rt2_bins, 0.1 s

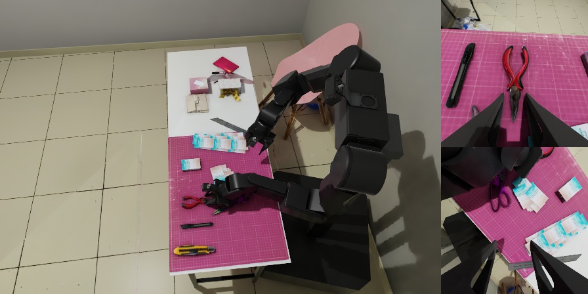R 292 -23 139, 21 32 -92, 92 -39 8, 57. L 445 184 16, 66 21 -72, 33 -95 2, 37. Camera 294 668 1223, 11 -52 -85, -98 -20 0

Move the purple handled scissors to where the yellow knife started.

0 124 131 127 126 133 124 106 124 130 135 126 129 130 158
